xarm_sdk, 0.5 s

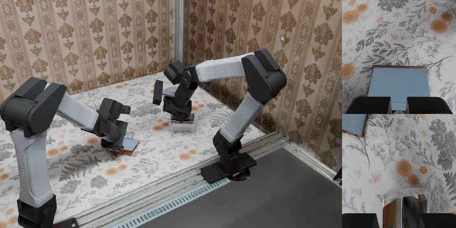R 242 -261 78, 44 14 -89, 81 -48 33, 15. L 251 -4 14, 51 -46 -73, -67 -74 0, 0. Camera -630 252 762, 74 -39 -55, -47 -88 0
right.set_servo_cartesian([242.3, -260.7, 78.2, 159.9, -18.7, 66.1])
right.set_gripper_position(167)
left.set_servo_cartesian([251.3, -4.5, 13.9, -179.7, -43.3, -42.1])
left.set_gripper_position(0)

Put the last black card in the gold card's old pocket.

right.set_servo_cartesian([246.3, -262.0, 75.3, 160.1, -18.6, 66.0])
left.set_servo_cartesian([249.5, -2.4, 11.1, -179.6, -42.1, -42.4])
